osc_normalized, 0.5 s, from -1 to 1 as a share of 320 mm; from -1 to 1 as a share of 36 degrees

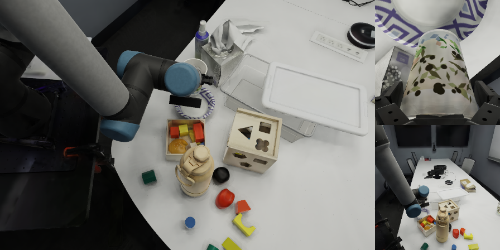R 499 139 131, 15 62 -77, -97 24 0, 79. Camera 446 -373 791, 3 45 -89, 100 -7 0

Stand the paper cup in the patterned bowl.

[-0.002, -0.003, 0.000, 0.003, 0.003, -0.004, -0.87]
